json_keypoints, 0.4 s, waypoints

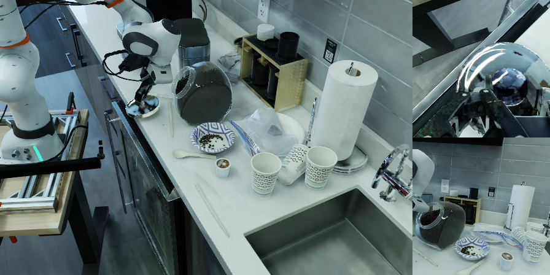R 343 149 49, -38 15 -91, 37 93 0, 43. Camera 506 -1091 921, 5 76 -65, 100 -6 0
{"arm": {"points": [389.1, 130.4, 158.6, 331.5, 119.5, 49.2, 354.9, 178.1, 49.3]}}

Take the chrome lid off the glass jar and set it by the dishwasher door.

{"arm": {"points": [401.1, 142.9, 147.2, 351.8, 151.1, 37.5, 360.7, 172.1, 37.4]}}
